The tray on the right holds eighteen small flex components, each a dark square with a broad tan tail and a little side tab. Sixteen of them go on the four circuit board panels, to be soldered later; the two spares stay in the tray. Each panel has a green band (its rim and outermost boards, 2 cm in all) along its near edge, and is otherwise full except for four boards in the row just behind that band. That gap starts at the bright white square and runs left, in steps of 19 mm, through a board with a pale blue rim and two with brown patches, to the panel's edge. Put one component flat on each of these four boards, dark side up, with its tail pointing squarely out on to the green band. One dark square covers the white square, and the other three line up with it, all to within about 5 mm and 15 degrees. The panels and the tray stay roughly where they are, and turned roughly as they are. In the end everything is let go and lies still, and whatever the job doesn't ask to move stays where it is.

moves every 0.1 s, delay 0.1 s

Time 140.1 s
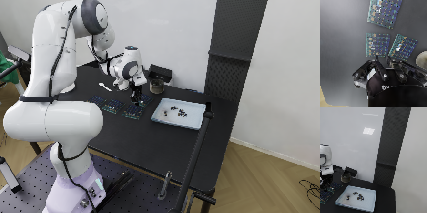C540 R468695502502600502527498596034e431549424

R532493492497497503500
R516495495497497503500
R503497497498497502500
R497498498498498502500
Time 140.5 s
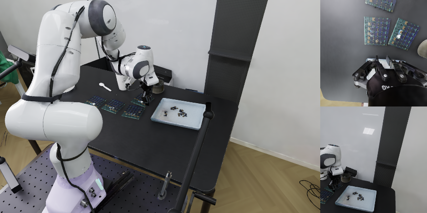C540 R480693500501600502527498596034e437549423

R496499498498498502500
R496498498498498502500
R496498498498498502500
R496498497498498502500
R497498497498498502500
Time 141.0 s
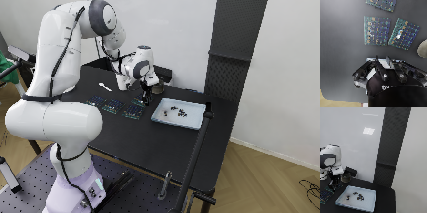C540 R480693500501600501526499596034e438549423

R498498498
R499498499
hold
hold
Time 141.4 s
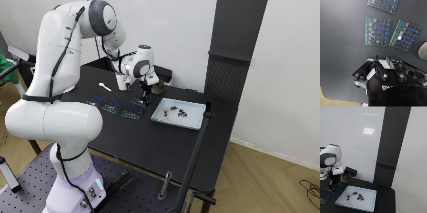C540 R479693500499600500525500597034e438549423

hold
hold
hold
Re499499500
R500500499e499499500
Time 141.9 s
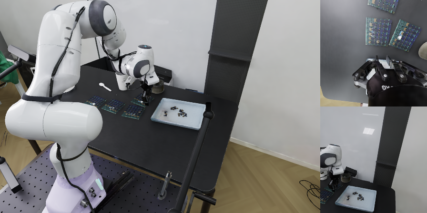C540 R479693499499600500525501597034e438549423

R500500499500501499500e499500500
Re499500500
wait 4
R497503500500499499500
R494507501500498499500
R481515503500492499500
R469522506500486499500
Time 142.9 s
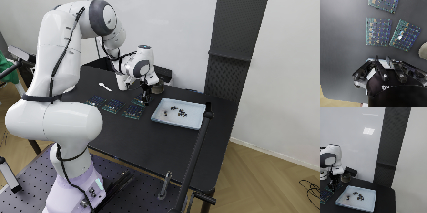C540 R479693499499600499524501597034e437550424

R462529508501482499500
R462532509502481499500
R474529508502485499500
R487525506502490499500
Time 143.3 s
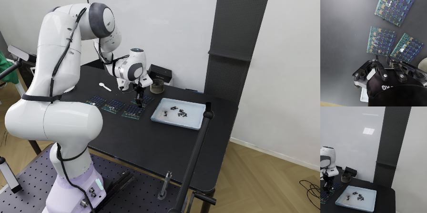C540 R467699501499600498510502599034e435552425

R497518505502494499500
R502513506502496499500
R503509507502497499500
R502508508502497499500
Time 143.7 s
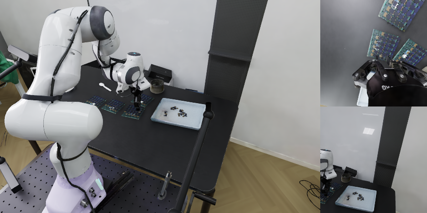C540 R465703500499600498506502600034e434554427

R502507508502497499500
R502508508502497499500
R502508508502497499500
R502508507502497499500
R502507507502497499500
R502507507502498499500
R502506506
R501505505
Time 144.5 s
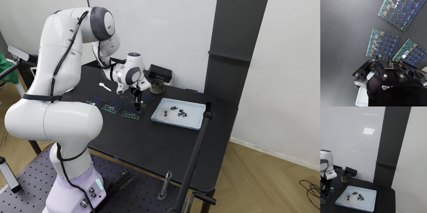C540 R465704501500600499504501600034e435555428

R501503503
hold
hold
hold
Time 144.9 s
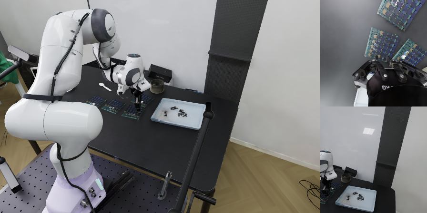C540 R465706502500600500503500600034e435556428

hold
R500498499
R499498499
R499498499
